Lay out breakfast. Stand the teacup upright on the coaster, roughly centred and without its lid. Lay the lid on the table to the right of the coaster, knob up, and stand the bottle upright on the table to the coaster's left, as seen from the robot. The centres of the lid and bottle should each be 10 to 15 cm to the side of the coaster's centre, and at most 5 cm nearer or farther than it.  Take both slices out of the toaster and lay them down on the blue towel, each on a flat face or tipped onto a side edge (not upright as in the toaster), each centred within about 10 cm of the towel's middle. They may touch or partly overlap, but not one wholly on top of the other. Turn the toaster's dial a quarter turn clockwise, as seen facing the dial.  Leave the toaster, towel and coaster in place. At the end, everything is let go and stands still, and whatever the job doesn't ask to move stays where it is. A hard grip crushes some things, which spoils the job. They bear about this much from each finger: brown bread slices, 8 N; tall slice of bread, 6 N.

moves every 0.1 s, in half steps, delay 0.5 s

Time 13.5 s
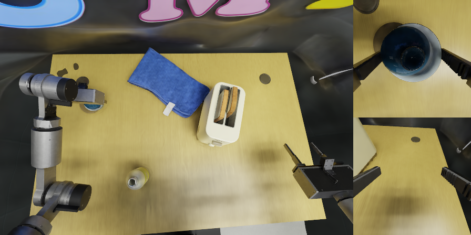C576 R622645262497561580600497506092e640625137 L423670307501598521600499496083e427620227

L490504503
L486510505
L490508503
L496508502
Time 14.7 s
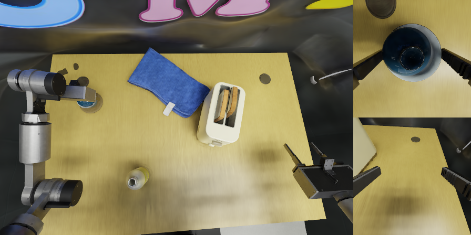C576 R622645262497561580600497506092e640625137 L416673310501598521600499496092e422618228

L500476500
L500476500502500504500
L500478500
L500480500505500518478
L500482500510500533478
L502486500510500535471
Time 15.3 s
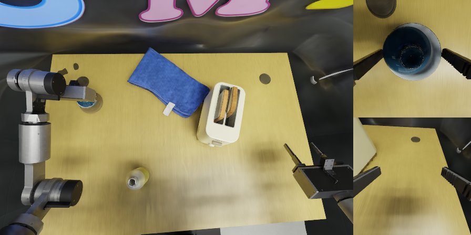C576 R622645262497561580600497506092e640625137 L416671310501598521600500496092e422618228

L502488498508500530480
L502492500505500516489
hold
hold
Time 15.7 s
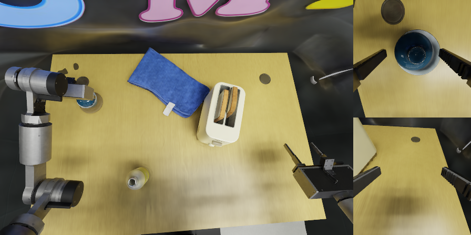C576 R622645262497561580600497506092e640625137 L415666311488596526599513496074e424619228

hold
hold
L500508500500500500495
L498514498500500500495
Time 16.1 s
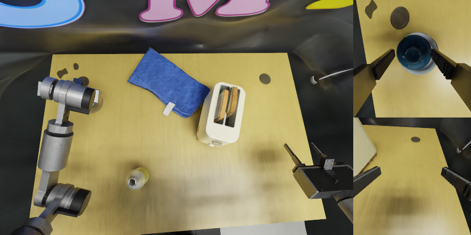C576 R622645262497561580600497506092e640625137 L415664311476592529596526497056e427622225

L498510498
L500504500500500500460
L500500500500500500460
L500500500500500500470
L500500500500500500483
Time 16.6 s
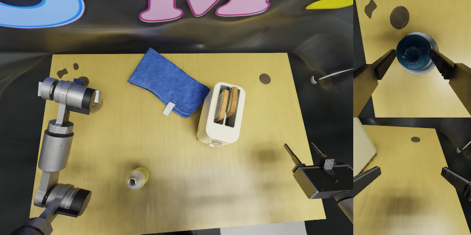C576 R622645262497561580600497506092e640625137 L416665311476592529596526497052e427622225

L500500500500500500486
L500500500500500500486
L500500500500500500486
L500490500498500498490
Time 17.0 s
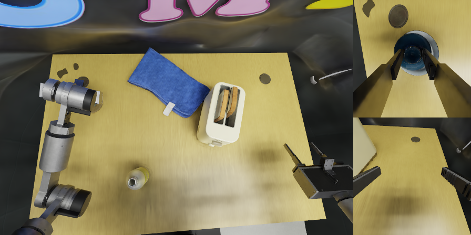C576 R622645262497561580600497506092e640625137 L416666311476592529596526497027e427622225

L500480500
L502476500495500482490
L504476500492500468490
L502474502492500466490
L502476502492500468490
L502484502495500482490
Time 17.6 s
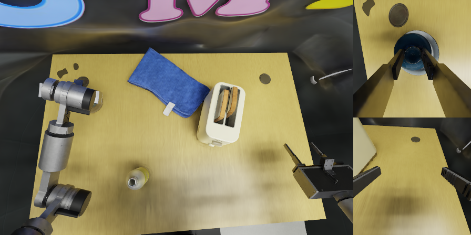C576 R622645262497561580600497506092e640625137 L415664310476593528597526497027e426621226

L500492502
hold
hold
hold
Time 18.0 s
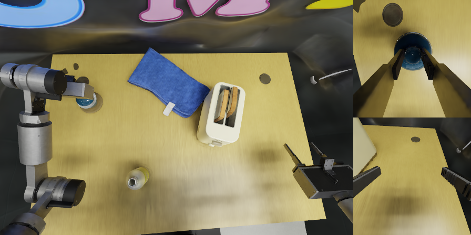C576 R622645262497561580600497506092e640625137 L416660310499598522600502496027e424616230

L508500504500502500490e498498502
L531502516502512502490e494496502
L559506525504522502490e486496503
L583514526506528500490e482494503
L591526515502530500490e480494503
L594538499498530500490e480492505
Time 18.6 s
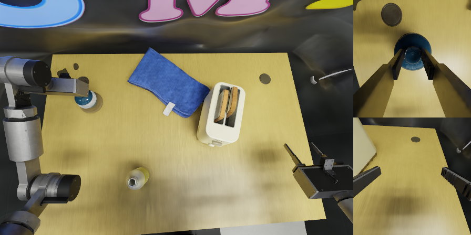C576 R622645262497561580600497506092e640625137 L416659310501598521600500496027e422614232

L585542486496526500490e482492505
L565538479496520500490e486494503
L537526484496512500490e490496501
L512510493e498498502
